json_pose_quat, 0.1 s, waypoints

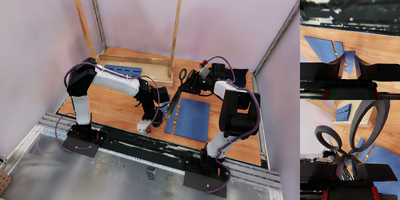R 328 -119 151, 36 83 -43, 37 -55 -75, 25. L 148 -33 47, -18 -30 -94, -2 95 -30, 35. Camera -325 -133 810, 61 18 -77, 28 -96 0
{"right": {"position": [0.328, -0.119, 0.151], "rotation": [0.468, -0.842, -0.076, -0.255], "gripper": 0.025}, "left": {"position": [0.148, -0.033, 0.047], "rotation": [0.089, -0.005, -0.985, 0.151], "gripper": 0.035}}

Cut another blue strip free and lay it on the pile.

{"right": {"position": [0.337, -0.126, 0.149], "rotation": [0.476, -0.840, -0.083, -0.249], "gripper": 0.000}, "left": {"rotation": [0.089, -0.006, -0.985, 0.147], "gripper": 0.020}}
